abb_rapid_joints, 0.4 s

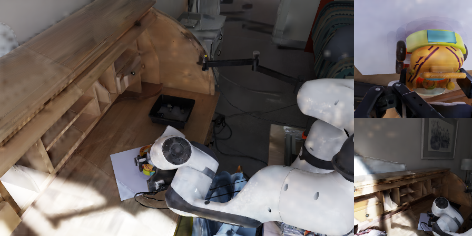R joints -77 -78 112 -130 63 150 50, 542 122 61, 42 -50 -76, 79 62 3, 67. Camera 266 716 803, 22 -73 -65, -96 -29 0
MoveAbsJ [-76.8,-77.8,111.6,-130.3,63.2,149.6,49.7], vmax, fine, tool0;
g_MoveTo 66.7;

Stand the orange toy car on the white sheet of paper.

MoveAbsJ [-78.1,-78.1,113.4,-129.5,64.2,151.1,49.9], vmax, fine, tool0;
g_MoveTo 26.6;
